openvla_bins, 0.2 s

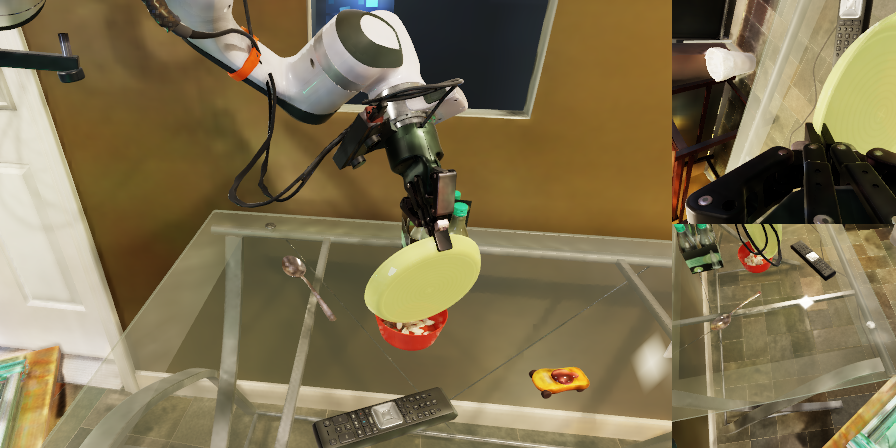R 141 24 600, 22 95 -24, -24 29 93, 4. Camera 543, 1 -86 -52

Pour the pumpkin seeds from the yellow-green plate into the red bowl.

124 122 136 114 131 123 0
